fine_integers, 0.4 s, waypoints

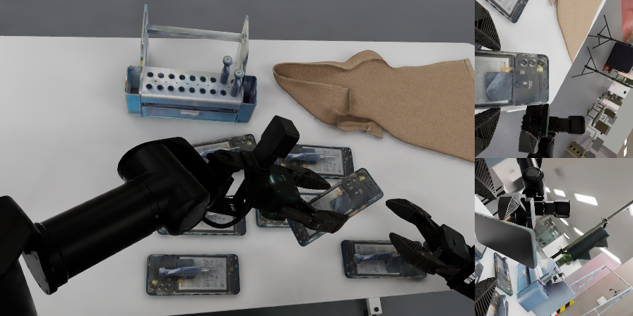R 365 -173 141, 48 87 13, 75 -33 -57, 94. L 388 -109 128, -4 -93 -36, -88 -14 46, 74. Camera 152 207 889, 38 -16 -91, -6 -99 15
36519,-17324,14145,-15126,-3489,-11892,9420,38796,-10851,12839,17083,-10456,6606,7381

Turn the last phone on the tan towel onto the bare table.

35531,-16092,13357,-15780,-5799,-11491,9398,35200,-8530,9665,17983,-13841,6232,5532
